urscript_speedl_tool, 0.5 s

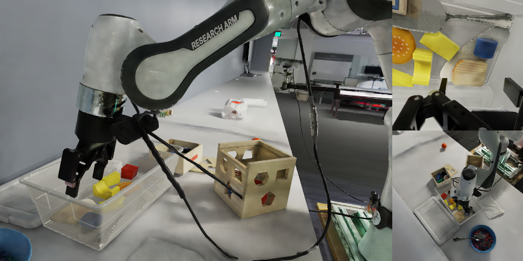R -215 279 462, -21 98 -3, -20 -7 -98, 82. Camera 357, 2 29 96, 100 -8 0

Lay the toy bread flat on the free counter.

speedl(in_tool([0.007, -0.001, 0.029, 0.00, 0.00, 0.00]), a=5)
rq_move(17)
